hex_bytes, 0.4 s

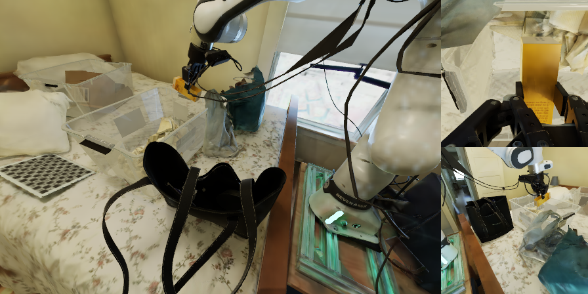R -119 238 721, -31 94 16, -45 0 -90, 37. Camera 603, 4 62 78, 100 -6 0

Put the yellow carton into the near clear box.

5E579F9218057BE7FFFFD
